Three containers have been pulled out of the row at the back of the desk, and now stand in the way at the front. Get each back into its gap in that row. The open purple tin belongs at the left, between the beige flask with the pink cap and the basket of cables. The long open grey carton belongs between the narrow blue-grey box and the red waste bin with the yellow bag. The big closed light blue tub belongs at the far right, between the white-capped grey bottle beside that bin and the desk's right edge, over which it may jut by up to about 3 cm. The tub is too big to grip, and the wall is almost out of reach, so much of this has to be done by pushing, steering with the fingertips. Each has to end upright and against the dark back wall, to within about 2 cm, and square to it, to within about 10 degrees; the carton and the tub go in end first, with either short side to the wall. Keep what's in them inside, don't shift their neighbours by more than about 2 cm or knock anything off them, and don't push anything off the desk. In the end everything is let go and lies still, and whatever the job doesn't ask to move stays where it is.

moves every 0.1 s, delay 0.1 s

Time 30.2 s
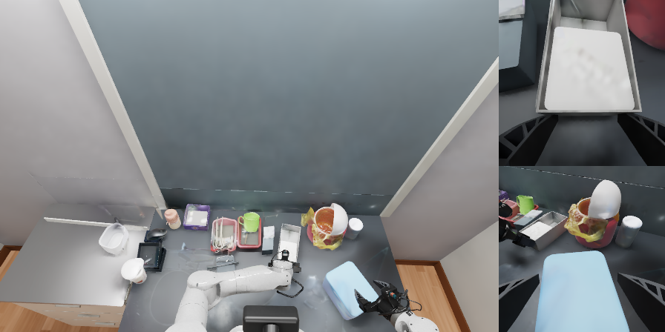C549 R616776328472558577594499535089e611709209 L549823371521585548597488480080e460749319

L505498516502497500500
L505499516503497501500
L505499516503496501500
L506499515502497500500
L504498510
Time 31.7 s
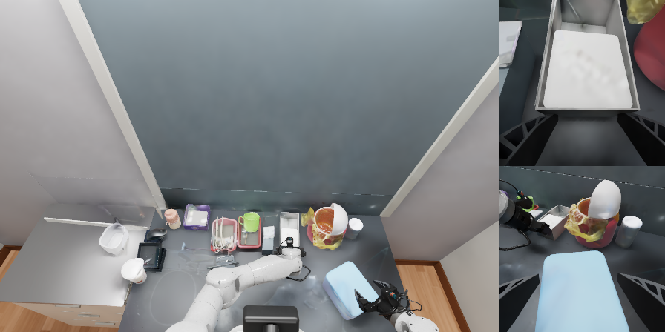C549 R616776328472558577594499535089e611709209 L554823389513583555599489492080e477745320

L502498508
L501499506501499500500
L500499506
L500499506
L500499506500499501500
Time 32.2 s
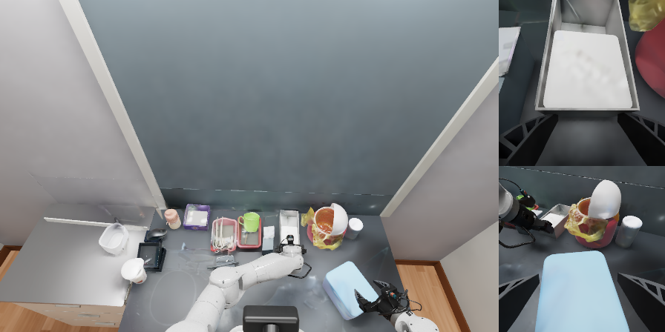C549 R616776328472558577594499535089e611709209 L555823391513582555599489494080e480744320

L500499506
L501499505
L500499505
L500499505500499500500
L500499506
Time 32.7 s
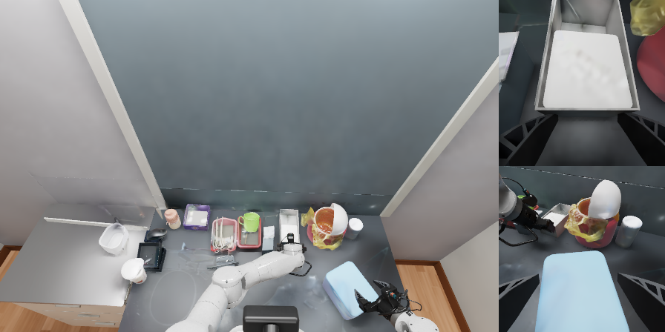C549 R616776328472558577594499535089e611709209 L555823393512583555599490495080e482742320

L500499506
L500499505
L500499505500499500500
L500499505
L500498505
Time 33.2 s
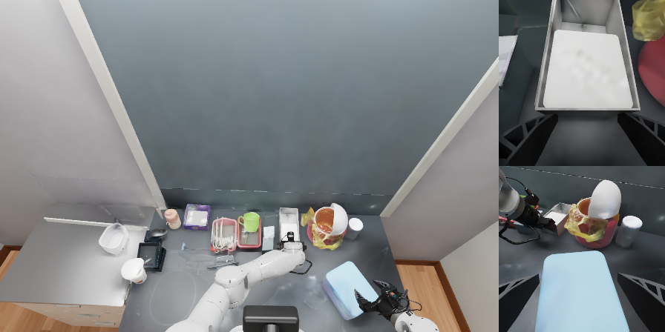C549 R616776328472558577594499535089e611709209 L556823395511583555599490496080e485741320

L500498504
L500499503
hold
hold
hold
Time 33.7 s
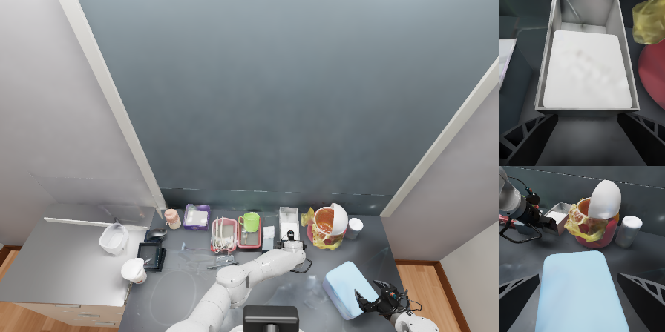C549 R616776328472558577594499535089e611709209 L556823396511583555599489496080e486741320

hold
L499495496500499500510
L499492491500499500510
L498492489500500500506
L496494488
L497493488
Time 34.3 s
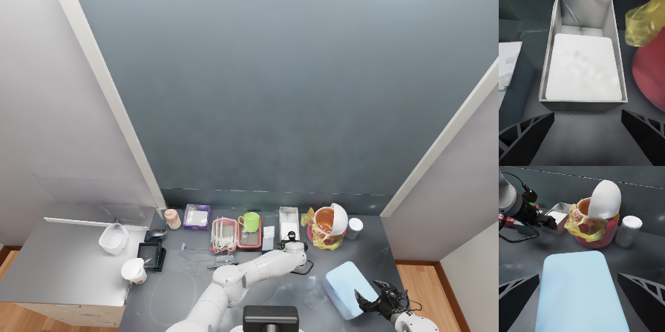C549 R616776328472558577594499535089e611709209 L556819393511582556599490496089e482742321

L497493488
L497495490
L497500495
L498502498
L498502499
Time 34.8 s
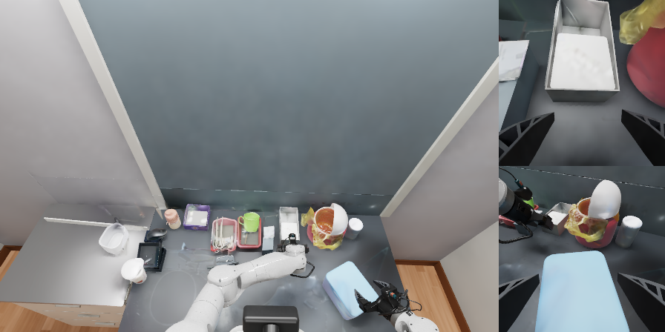C549 R616776328472558577594499535089e611709209 L556816389511582556599489496089e478743321

L498502499
L498502499
L498502499
L498502500
L498501500
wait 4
L501502497499500499500e499502499
L503505489497502498500e495508495
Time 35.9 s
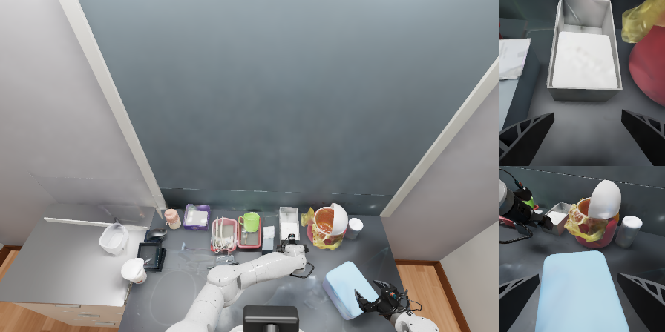C549 R616776328472558577594499535089e611709209 L556816389511583555599489497089e477744321

L504508479496504496500e488516489
L503510472494504493500e482524483
L498510469493504491500e476530476
L490506470494503491500e471533469
L477503475496501491500e468534461
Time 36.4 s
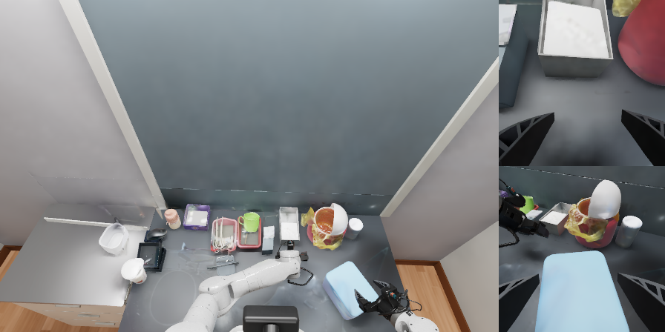C549 R616776328472558577594499535089e611709209 L557818378523585548597479491089e469753313

L462500482498498493500e464532454
L444498489501496495500e461528448
L428495493504495499500e460523443
L412493495505493504500e459516440
L403490494507492508500e460508441
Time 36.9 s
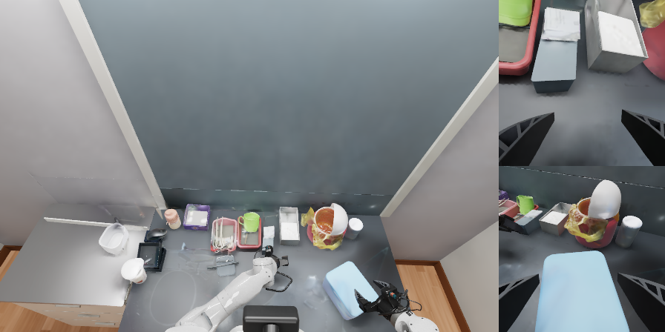C549 R616776328472558577594499535089e611709209 L530815373527581552596472493089e451767289

L397485492508492511500e461501442
L400481487507494514500e464495445
L408476485507495516500e468491452
L422474484507496515500e472488459
L438476485505498513500e477487467
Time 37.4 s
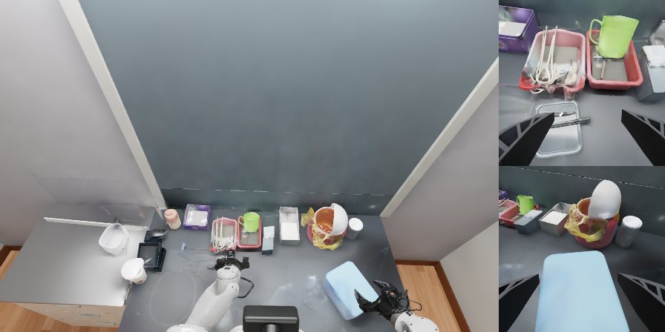C549 R616776328472558577594499535089e611709209 L481803370502575566600496502089e434766264

L456481488503499511500e484490477
L474488493502499507500e491493486
L490495496e496497494
L498499498
hold
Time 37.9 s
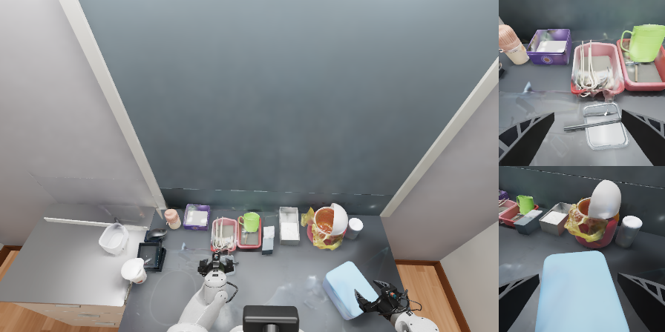C549 R616776328472558577594499535089e611709209 L465796366491572569600509504089e428763255

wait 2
R500499502e501499501
R501495507502501500500e503498502
R502488515504503501500e506496505
R502483522506504501500e509494508
R502479528507505502500e512492511
R501476532507507503500e515490514
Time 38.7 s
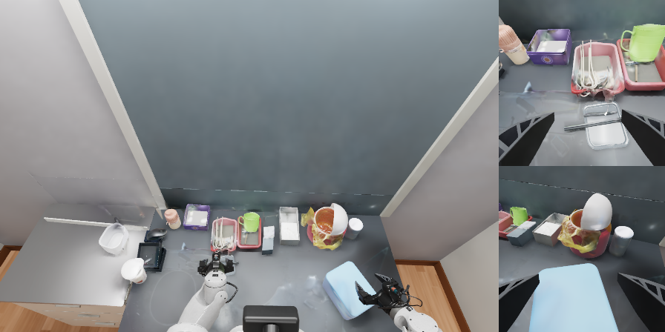C549 R618771335476552582596499529089e614707212 L465796365491572569600509504089e428763255

R501474535508508504500e516489517
R499473537508509506500e517489520
R500475537507511507500e518490523
R498479537505512509500e518490526
R496485534503513511500e518491528
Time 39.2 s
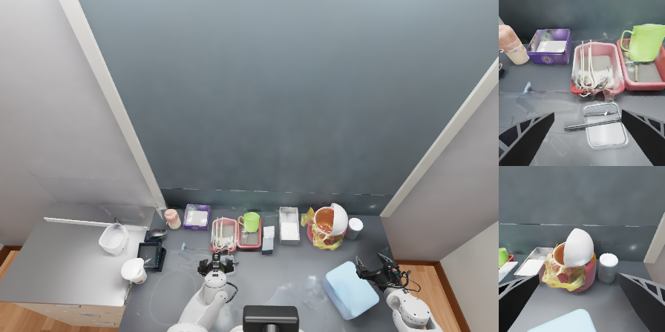C549 R620757354489538592599507509089e622702222 L465796365491572569600509504089e428763255

R494492531501514512500e517492530
R493501526498515513500e516494532
R489510520494516514500e515496534
R485520513491516515500e513498535
R480528505488515515500e512500536
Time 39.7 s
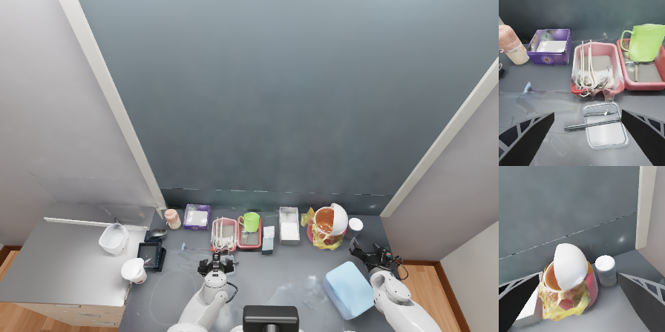C549 R619758367509541591593530477089e630699237 L465796365491572569600509504089e428763255

R477536496484515514500e510502535
R471540488481514513500e508504535
R466542479479512513500e506506534
R462541471478511512500e504507531
R462538464477509510500e502508529
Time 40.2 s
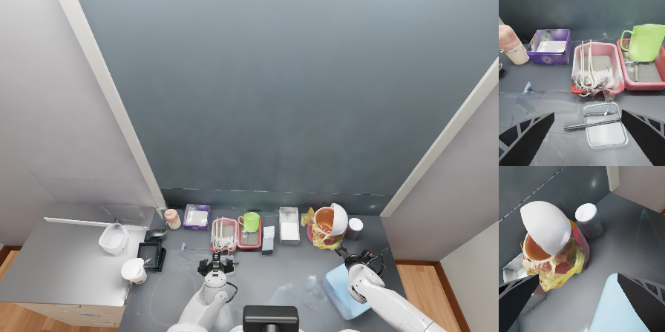C549 R607778360518572567572537441089e634700254 L465796365491572569600509504089e428763255

R460534460477507509500e501509527
R463528458478506508500e500509524
R465521459480504506500e499509521
R471515463483502505500e499508517
R475511469486501504500e499507513
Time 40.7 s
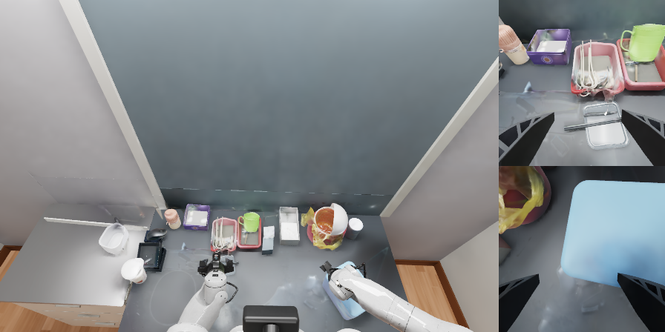C549 R589793338513594531559517421089e635705266 L465796365491572569600509504089e428763255

R483507476489501502500e499506510
R488503486494500502500e499504507
R495500495e500501502
hold
hold
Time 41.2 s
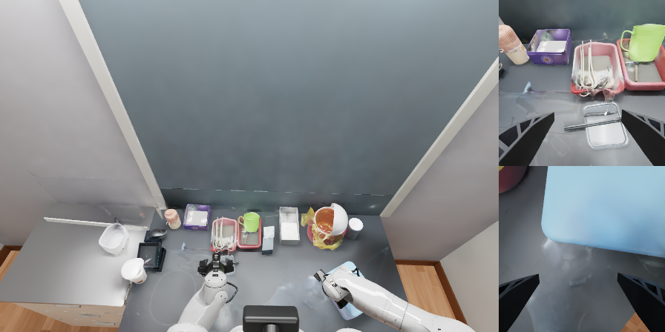C549 R583796329510598518557509419089e634706270 L465796365491572569600509504089e428763255

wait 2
R502506499500501498500
R505511498500503497500
R505514496500503497500
R505514496500502497500
R505515496500502497500
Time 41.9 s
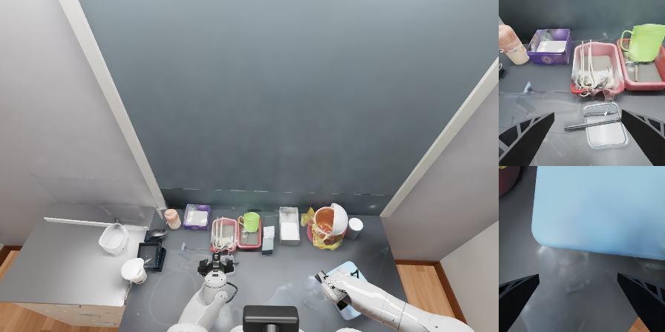C549 R585799329515597518554507416089e634708271 L465796365491572569600509504089e428763255

R505515497500502496500
R505515496500502496500
R504513496500502497500
R505513496500502497500
R505514497500502497500
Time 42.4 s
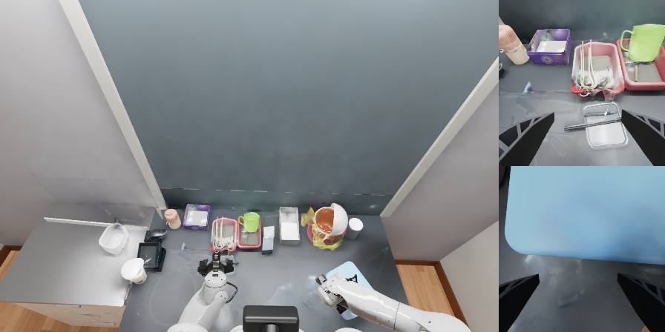C549 R588806327521596518551505414089e633710274 L465796365491572569600509504089e428763255

R505515496500502497500
R505514497500503497500
R505514497499503497500
R505514497500502496500
R505515496500502496500
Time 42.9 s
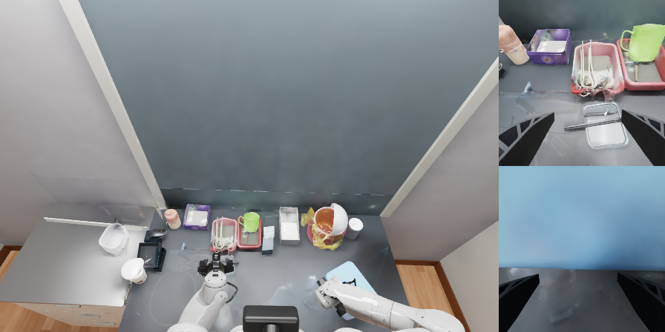C549 R591812326528594518547503412089e632713277 L465796365491572569600509504089e428763255

R505515495499502497500
R504509497
R506507500500501498500
R510507503
R507505502
